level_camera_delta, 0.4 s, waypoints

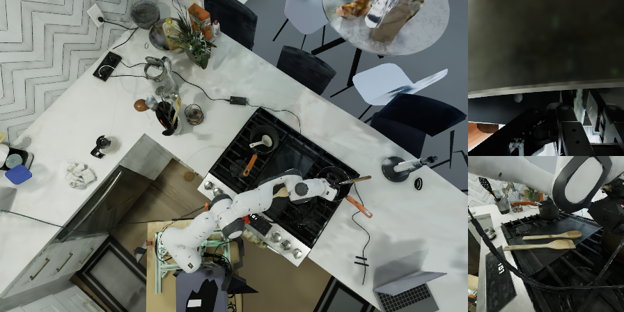R 596 1348 171, 79 59 14, -18 0 98, 15. Camera 1491, 0 97 24, 100 0 0

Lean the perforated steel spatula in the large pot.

R493516503499498501485
